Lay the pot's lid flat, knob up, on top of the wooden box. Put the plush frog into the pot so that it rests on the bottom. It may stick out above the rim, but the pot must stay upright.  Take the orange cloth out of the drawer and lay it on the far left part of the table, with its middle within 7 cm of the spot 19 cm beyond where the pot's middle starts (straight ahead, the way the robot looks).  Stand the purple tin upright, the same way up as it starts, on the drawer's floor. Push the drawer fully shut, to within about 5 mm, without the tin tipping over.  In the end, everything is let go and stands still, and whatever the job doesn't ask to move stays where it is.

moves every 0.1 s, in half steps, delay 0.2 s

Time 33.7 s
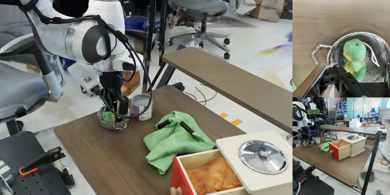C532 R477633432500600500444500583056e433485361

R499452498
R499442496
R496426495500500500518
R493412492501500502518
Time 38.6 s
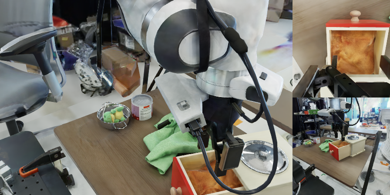C532 R533604357500600500475500597074e442470325

R503502501
R503504501
R503504501
R503522501
R503540501
R503554501
R507558502
R512556504
R515550505
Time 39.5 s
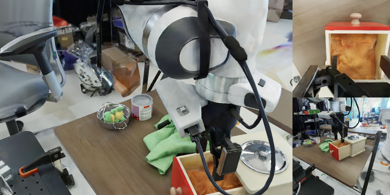C532 R532609357498600499475500597074e443472326

R515538505
R515530505502500495500
R513526506502500495500
R513524506502500493500
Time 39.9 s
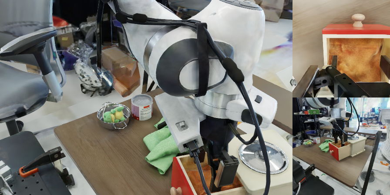C532 R531615357497600499475500597074e447475327

R512524504502500493500
R512524504502500493500
R512526504502500493500
R512520504502500493500
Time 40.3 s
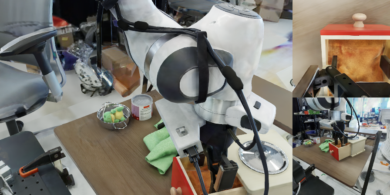C532 R532618357497600499475500597074e448477327

R512516504502500493500
R512512502502500495500
R512508502
R512508502
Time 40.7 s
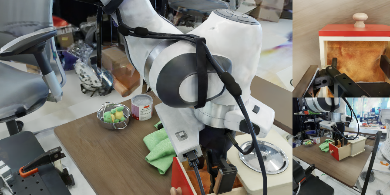C532 R532620357497600499475500597074e449478328

R510506503
R508506503
R504504500
hold
